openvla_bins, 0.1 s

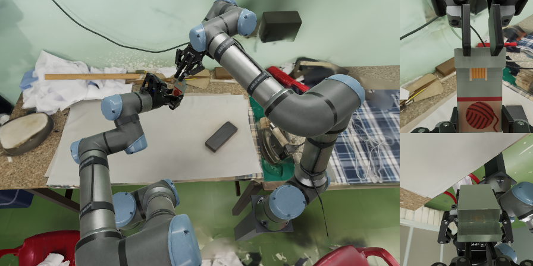R -79 -216 876, -56 80 20, 73 60 -33, 21. L -95 -160 940, 58 -27 77, 73 60 -34, 48. Camera 1078, 1 -50 -87

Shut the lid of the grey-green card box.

130 127 131 128 128 128 60 128 128 128 128 128 128 22
